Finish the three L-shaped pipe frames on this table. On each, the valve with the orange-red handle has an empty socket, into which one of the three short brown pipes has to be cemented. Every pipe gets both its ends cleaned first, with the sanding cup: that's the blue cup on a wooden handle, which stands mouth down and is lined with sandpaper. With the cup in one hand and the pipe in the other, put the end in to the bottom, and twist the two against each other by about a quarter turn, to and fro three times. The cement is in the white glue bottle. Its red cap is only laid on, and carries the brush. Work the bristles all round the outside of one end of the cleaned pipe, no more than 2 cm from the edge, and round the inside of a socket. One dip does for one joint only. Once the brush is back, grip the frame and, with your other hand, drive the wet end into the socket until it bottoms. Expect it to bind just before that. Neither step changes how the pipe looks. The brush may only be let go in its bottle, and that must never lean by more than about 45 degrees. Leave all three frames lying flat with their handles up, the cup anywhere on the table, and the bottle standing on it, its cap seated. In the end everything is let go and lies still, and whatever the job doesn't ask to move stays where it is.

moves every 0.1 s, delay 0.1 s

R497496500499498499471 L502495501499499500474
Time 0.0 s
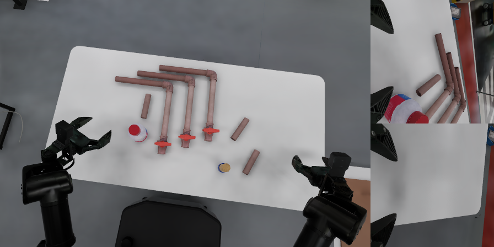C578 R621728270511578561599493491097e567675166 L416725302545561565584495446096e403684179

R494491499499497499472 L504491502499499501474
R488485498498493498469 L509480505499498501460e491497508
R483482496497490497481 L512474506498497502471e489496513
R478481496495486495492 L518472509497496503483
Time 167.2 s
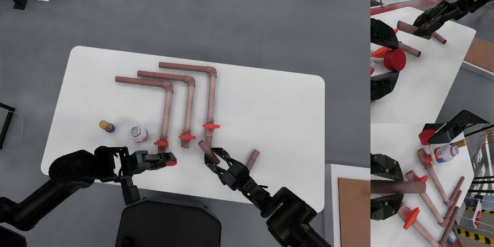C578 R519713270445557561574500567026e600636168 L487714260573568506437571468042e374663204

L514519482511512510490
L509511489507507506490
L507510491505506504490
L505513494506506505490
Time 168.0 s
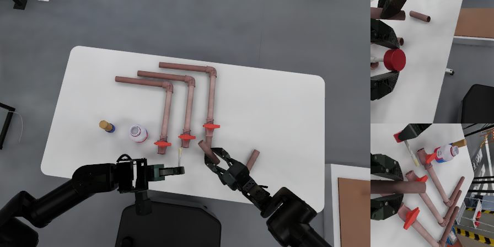C578 R519713270445557561574500567026e600636168 L493725252562578506422562495042e380665207

L502508498503502502490
L502507497502502502490
L502506498501502501490
L501506500501502501490
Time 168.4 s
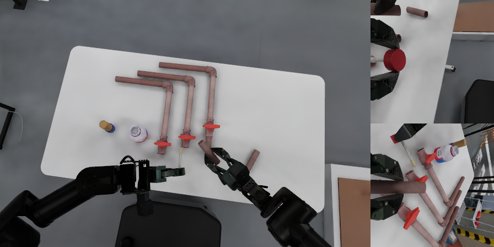C578 R519713270445557561574500567026e600636168 L493728252560580507420560500042e381666208

L500507500502502501490
L501505500
L501503499
hold
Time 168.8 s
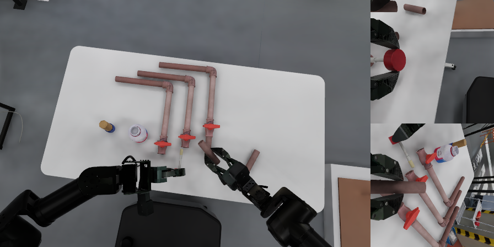C578 R519713270445557561574500567026e600636168 L494730252559580508419559502042e382666208

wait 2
L503506500498500500490
L506512500496501501490
L508512501497500501490
L507510503
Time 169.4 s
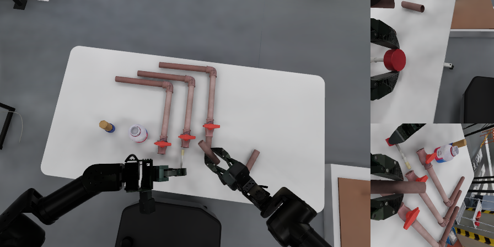C578 R519713270445557561574500567026e600636168 L495733252559581505419559501042e384667209

L504506504
L501502506
L501499508
L501499508
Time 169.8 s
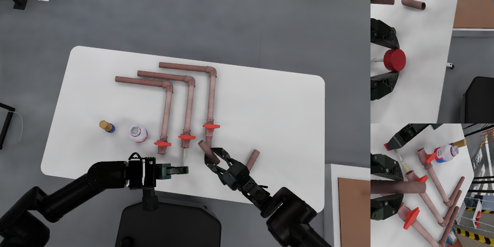C578 R519713270445557561574500567026e600636168 L496735254558581505419558500042e387668210

L502499507
L501500507
L501500507
L501499507
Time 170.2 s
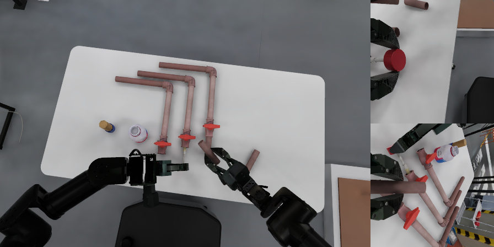C578 R519713270445557561574500567026e600636168 L497735256558581505419558500042e388667212

L501499504
hold
hold
hold
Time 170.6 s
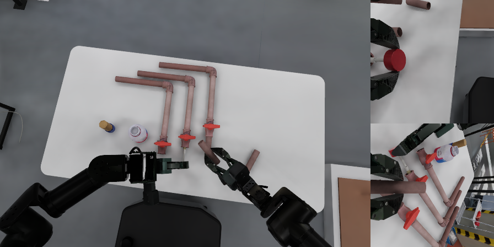C578 R519713270445557561574500567026e600636168 L497735258558581505419558500042e389667213

L499499500
L496499500501500499490
L494500500
L493501500502499500490
L497500500505500500490
L500500499507500499490
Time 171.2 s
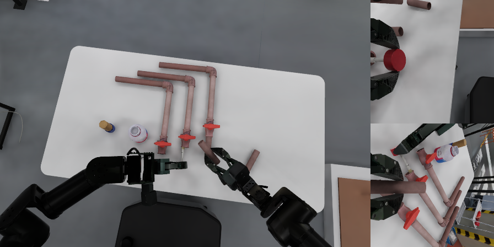C578 R519713270445557561574500567026e600636168 L495735258559580507419559502042e387667212

L503500498507500499490
L504501497506500500490
L506500497503500500490
L507501497
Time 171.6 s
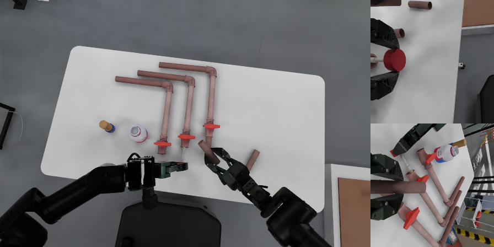C578 R519713270445557561574500567026e600636168 L496735258559579515420559507042e386668209

L507500498499500500490
L505501499497500500490
L504500500494500501490
L503500501492500501490
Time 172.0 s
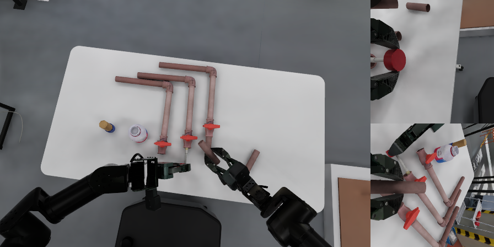C578 R519713270445557561574500567026e600636168 L499735257560579512420559506042e388668210

L501500502492500501490
L498501503492499502490
L497500503492499501490
L497499503493500501490
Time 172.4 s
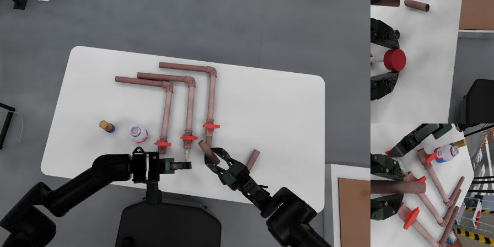C578 R519713270445557561574500567026e600636168 L500735257559581502419559498042e391668214

L494500504495500501490
L493500504497500501490
L492501503
L491502503501499501490
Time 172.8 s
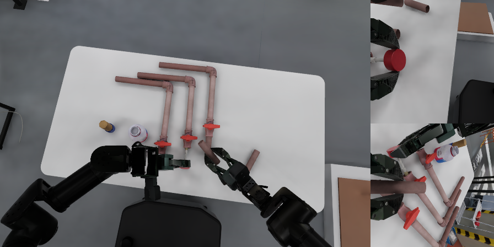C578 R519713270445557561574500567026e600636168 L498734257558581496419558495042e392666216

L491502502504499500490
L492502500505500500490
L495501498506500500490
L497500500508499499490
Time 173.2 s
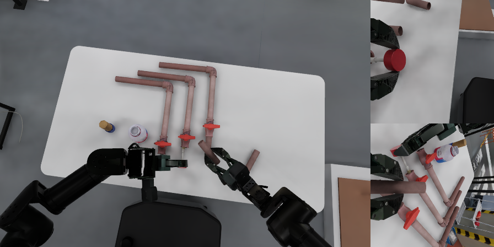C578 R519713270445557561574500567026e600636168 L495735259558581502419558499042e389666214

L499500498509500499490
L500501497509500499490
L503500497507500499490
L504501497506500499490
